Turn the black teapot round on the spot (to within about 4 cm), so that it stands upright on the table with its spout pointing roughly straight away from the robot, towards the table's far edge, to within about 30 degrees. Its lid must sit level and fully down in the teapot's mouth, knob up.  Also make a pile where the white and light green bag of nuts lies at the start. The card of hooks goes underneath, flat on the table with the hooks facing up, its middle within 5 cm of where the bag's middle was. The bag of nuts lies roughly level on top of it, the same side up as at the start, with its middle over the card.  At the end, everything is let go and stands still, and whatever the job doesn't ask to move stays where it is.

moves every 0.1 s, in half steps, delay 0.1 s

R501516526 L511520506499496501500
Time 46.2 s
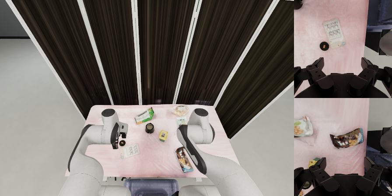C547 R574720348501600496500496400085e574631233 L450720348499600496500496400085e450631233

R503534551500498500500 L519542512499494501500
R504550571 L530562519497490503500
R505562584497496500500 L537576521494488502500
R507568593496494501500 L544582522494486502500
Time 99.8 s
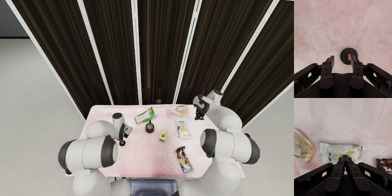C547 R612742411481598499507500400001e588634307 L449772378501600497460497409040e446629296

L477522480507488502500
L480524483507488502500
L481524485505488503500
L481524488505488503500
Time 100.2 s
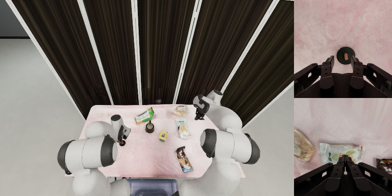C547 R612742411481598499507500400001e588634307 L447774376501600497462498407040e445629297

L482524489505488503500
L482522489505490503500
L486518491505490503500
L488514492505492503500
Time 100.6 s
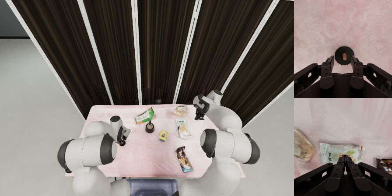C547 R612742411481598499507500400001e588634307 L446777376501600497465498406040e444630298

L491510492507494505500
L491506492507494505500
L491506492505494503500
L491504492505494503500
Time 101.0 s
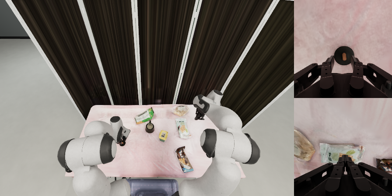C547 R612742411481598499507500400001e588634307 L446777376501600498466498406040e444630299

L492504491505496503500
L495502494
L499498496
L499496499
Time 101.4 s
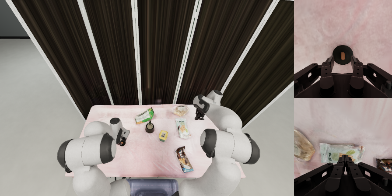C547 R612742411481598499507500400001e588634307 L445778375500600500468500405040e443630299

L500494500
L500494500
L500494500
L500496500
hold
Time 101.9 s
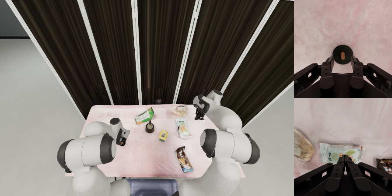C547 R612742411481598499507500400001e588634307 L445778375500600500467500405040e444630298

hold
hold
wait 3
L503516500499494499500
L503530500499486499500
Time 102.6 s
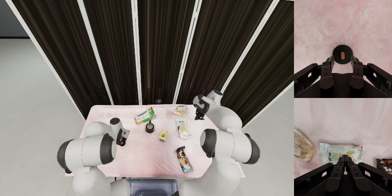C547 R612742411481598499507500400001e588634307 L445778375499600500468500405040e444630298

L503536503499488499500
L504538504500492497500
L505538509
L505536509
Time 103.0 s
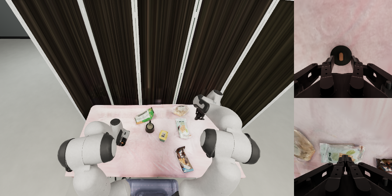C547 R612742411481598499507500400001e588634307 L444781374499600499473499404040e443631300

L504528510501500499460
L505520512501500499460
L505514512501500499463
L505512514500500497472
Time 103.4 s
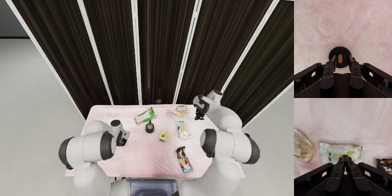C547 R612742411481598499507500400001e588634307 L444783373499600499473499404019e442632302

L503510513500500497481
L503512513500500497489
L503512513500500497489
L502512511500500497489
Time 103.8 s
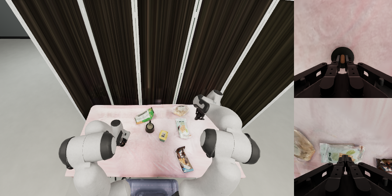C547 R612742411481598499507500400001e588634307 L445783374499600500473499404011e442632302

L502512509
L502510506
L503510503
L503510500
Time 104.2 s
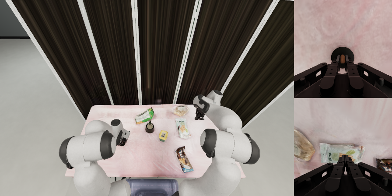C547 R612742411481598499507500400001e588634307 L445783375499600500473500404011e442632303

L503470500
L503430500
L514394506
L521362508
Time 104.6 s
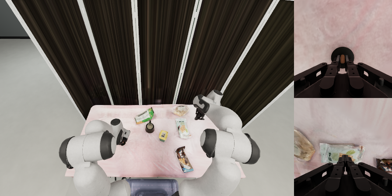C547 R612742411481598499507500400001e588634307 L446778377501600500475500403011e444630299

L540376515501504501490
L560400519504504502490
L573434519
L580460520501502499490
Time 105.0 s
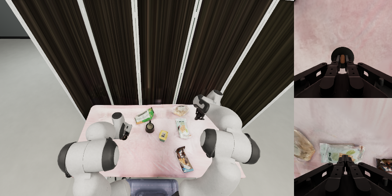C547 R612742411481598499507500400001e588634307 L455765383501600504473504404011e448628293

L584474525
L583480531500498497490
L584482535
L583484539500498497490
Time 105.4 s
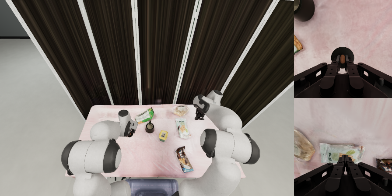C547 R612742411481598499507500400001e588634307 L468763389503600507473507404011e450628295

L581486540
L581486543500500500490
L581486543501500501490
L581484543
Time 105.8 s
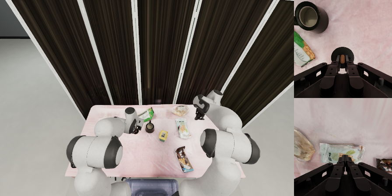C547 R612742411481598499507500400001e588634307 L479762395504599509473510404011e451630300

L582484545500500500490
L582482545500500500490
L581482546501500501490
L581482546501500501490
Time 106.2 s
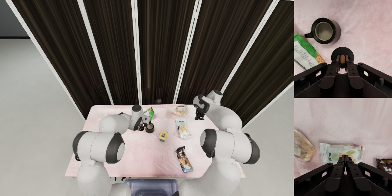C547 R612742411481598499507500400001e588634307 L491761403506599512474513404011e452633306

L582480547501500501490
L578480546
L553482533500500503490
L542496529
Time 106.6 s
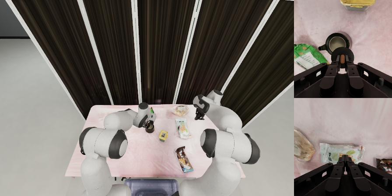C547 R612742411481598499507500400001e588634307 L504761409507599514474515405011e454637312

L531506523500500503490
L527512521
L523508517
L515506514
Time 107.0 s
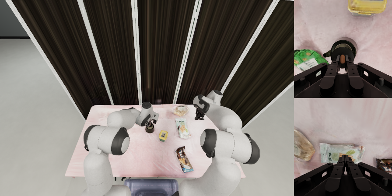C547 R612742411481598499507500400001e588634307 L509764412507599513474515405011e456640317

L506504510
L501502507
L501500507
L502498506
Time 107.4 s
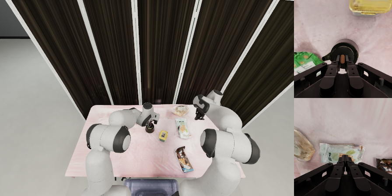C547 R612742411481598499507500400001e588634307 L509768412507599512474514404011e456643320

L504498507
L504496507
L504492507
L504486507
